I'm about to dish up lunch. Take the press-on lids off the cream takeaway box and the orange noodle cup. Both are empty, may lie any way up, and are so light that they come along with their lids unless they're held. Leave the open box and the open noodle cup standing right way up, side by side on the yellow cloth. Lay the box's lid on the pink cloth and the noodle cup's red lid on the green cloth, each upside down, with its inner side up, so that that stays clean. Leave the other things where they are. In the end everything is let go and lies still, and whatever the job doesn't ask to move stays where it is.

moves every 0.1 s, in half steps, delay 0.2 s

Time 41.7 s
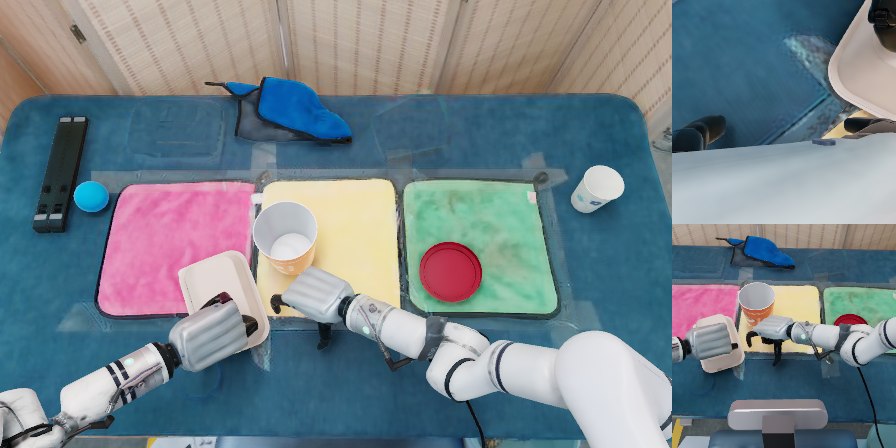C566 R484705291467585458421500562089e567612257 L452697290490597524593500537057e405596245

hold
hold
L497496499500500500522
L497490499500500500522
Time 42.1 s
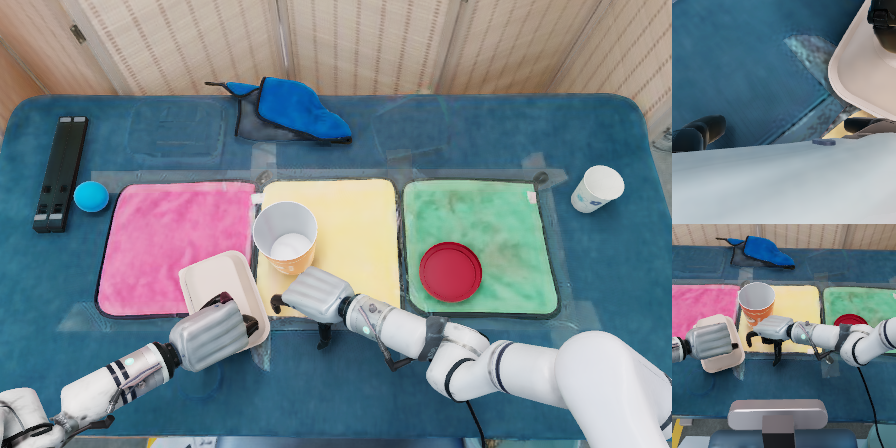C566 R484705291467585458421500562089e567612257 L452697290490597524593500537062e405595245

L503490501497496506523
L508490502494494515516
L513488507494492517509
L511488508494490517500
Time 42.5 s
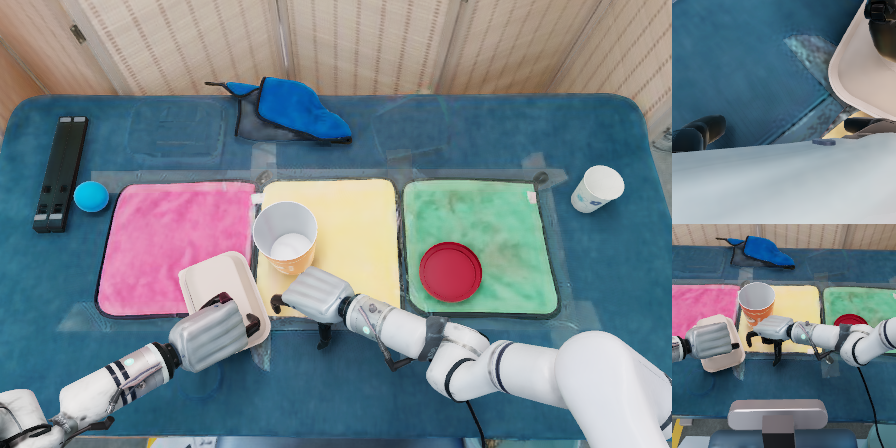C566 R484705291467585458421500562089e567612257 L453696290485596522592506539087e406592246

L507500505496494509500
L502512504
L498518501
L499518498
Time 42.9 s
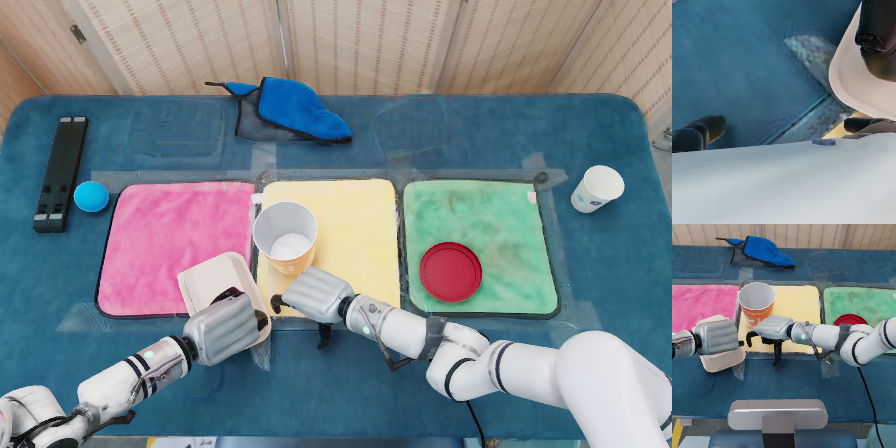C566 R484705291467585458421500562089e567612257 L454696291477596518590513542087e409588248

R498500501501500497500 L496510497
R496498500503500494500 L491504496
R493496499503500494500 L489500497
R492496498502500495500 L487500498
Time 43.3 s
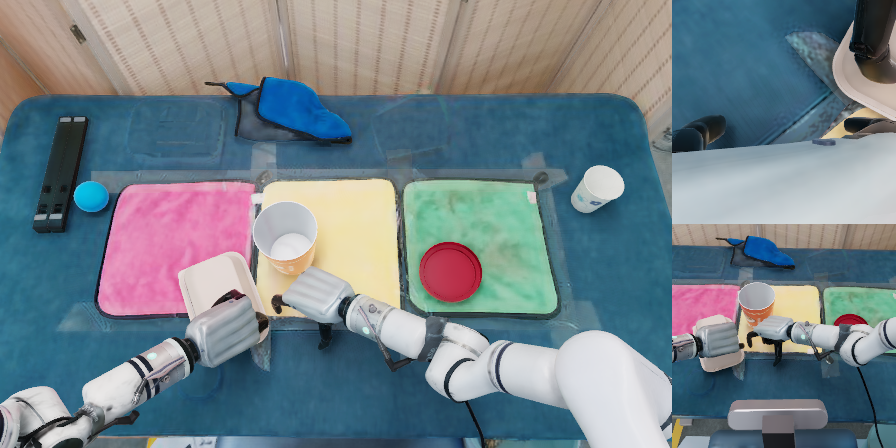C566 R484705291470586460421501562089e567612258 L454698290477596518590513542087e408591248

R495498498502500492500 L491502500503502494500
R493498499502500492500 L494506501506504485500
R493498499501502493500 L497508499507506484500
R495498498502500492500 L499508498507506484500
